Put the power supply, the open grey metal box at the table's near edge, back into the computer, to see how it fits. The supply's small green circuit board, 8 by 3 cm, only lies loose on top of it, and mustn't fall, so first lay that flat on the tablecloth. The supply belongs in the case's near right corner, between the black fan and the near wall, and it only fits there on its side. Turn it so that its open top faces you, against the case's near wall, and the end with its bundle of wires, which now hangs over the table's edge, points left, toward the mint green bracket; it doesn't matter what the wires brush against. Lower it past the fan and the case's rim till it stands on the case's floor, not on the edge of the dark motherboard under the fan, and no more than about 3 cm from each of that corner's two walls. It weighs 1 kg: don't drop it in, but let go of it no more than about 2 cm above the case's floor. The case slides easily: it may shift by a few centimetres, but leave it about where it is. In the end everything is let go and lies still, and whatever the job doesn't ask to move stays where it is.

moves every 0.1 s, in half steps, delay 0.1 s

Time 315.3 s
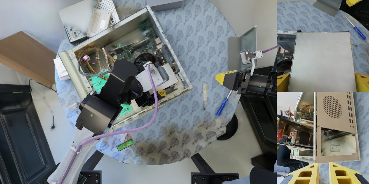C587 R559661267413543525548584524009 L508651264568568527547487413069

L511542501
L513536502
L515530502508500498490
L520526502509500495490
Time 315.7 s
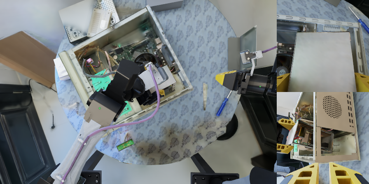C587 R559661267413543525548584524009 L508662264566571524548484414069

L520524502509500495490
L520526502509500495490
L518522503508500498490
L516520504508500498490
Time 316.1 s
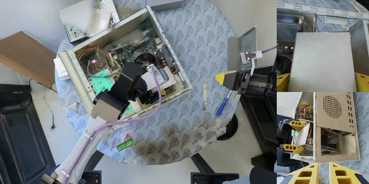C587 R559661267413543525548584524009 L509671264567570524548484413069

L516516505508500498490
L517520507508500498490
L516522505506500500490
L514526506
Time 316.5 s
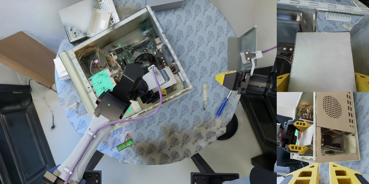C587 R559661267413543525548584524009 L511674265568569526547486413069

L514526504
L511528503
L509528503
L509526501
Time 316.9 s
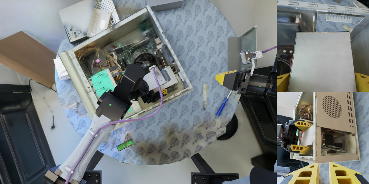C587 R559661267413543525548584524009 L512675265569568527547487413069

L509524501
L509524501
L506524500
L506524500
L506524500
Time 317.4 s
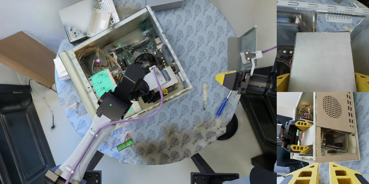C587 R559661267413543525548584524009 L512675265569567527547488413069

L504522501
L503520503
L499520504
L497520505
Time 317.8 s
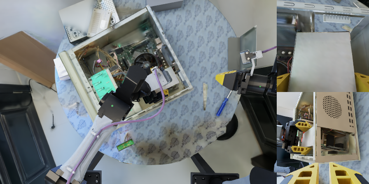C587 R559661267413543525548584524009 L513675265568567528547488412069

L499520502
L499518502
L498514501
L498510501
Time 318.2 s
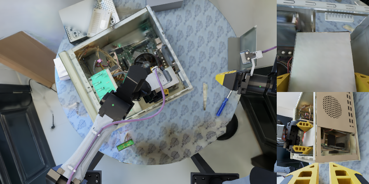C587 R559661267413543525548584524009 L513676265568568528547488413069

L498510499
L498508499
L498508499
L498508499
L498508499
L498508499
L498508499
L498508499
L498508499
L498508499499500502514
L498508499499500502508
L498508499499500502507
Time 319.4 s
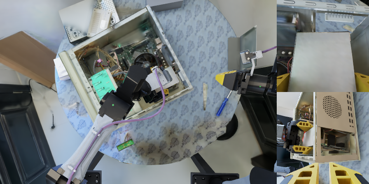C587 R559661267413543525548584524009 L514675266569566529547489412074

L489522491492498509500
L486526488491498511500
L486526488491498511500
L486526490490498509500
L486526488490498509500
L486526488490498509500
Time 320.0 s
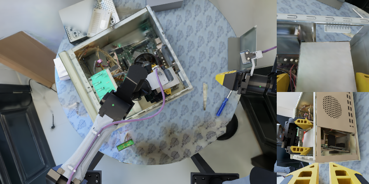C587 R559661267413543525548584524009 L515674266571564529546490412077

L486520488490498509500
L488510489492498507500
L489494491495500506500
L491478492
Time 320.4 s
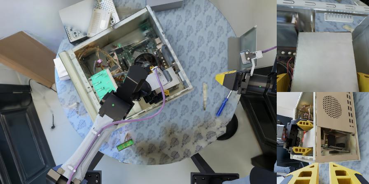C587 R559661267413543525548584524009 L513676265568568528547488413077

L491462490
L490454488
L481442481
L474430468
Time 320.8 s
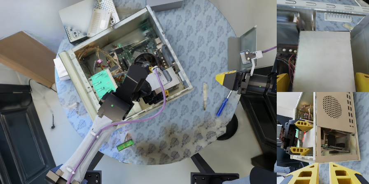C587 R559661267413543525548584524009 L512674264566570527548488413077

L458416452503504495500
L446406439503506495500
L438416435503506495500
L437432438499506496500
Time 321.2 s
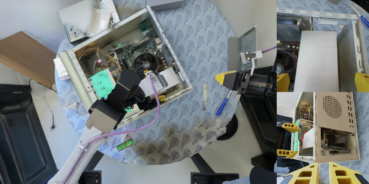C587 R559661267413543525548584524009 L506662259566569529549490413077

L453460448497506497500
L466476458497506497500
L482492468495506497500
L490500476495506497500
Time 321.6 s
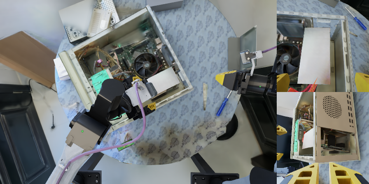C587 R559661267413543525548584524009 L499654254567568530549491413077

L495500483497506497500
L495500483497506497500
L495498485497506497500
L495498485497506497500
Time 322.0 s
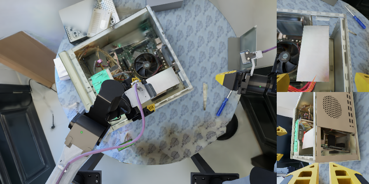C587 R559661267413543525548584524009 L499654253567569529549490413077

L496496487
L497494490
L500494494
hold
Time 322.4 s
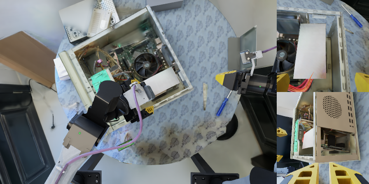C587 R559661267413543525548584524009 L498654251568568527547488412077

hold
hold
hold
hold
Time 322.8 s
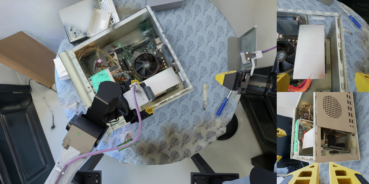C587 R559661267413543525548584524009 L498653251569568527546488412077

hold
hold
hold
hold
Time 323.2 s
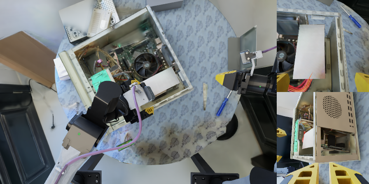C587 R559661267413543525548584524009 L498654251569568527546488412077

hold
hold
hold
hold
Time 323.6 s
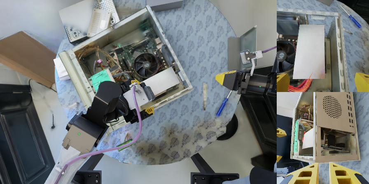C587 R559661267413543525548584524009 L498654251569568527546488412077

hold
hold
hold
hold
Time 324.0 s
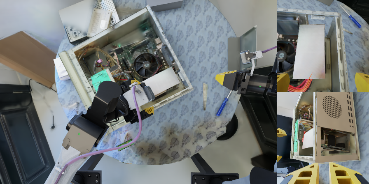C587 R559661267413543525548584524009 L498654251569568527546488412077

done
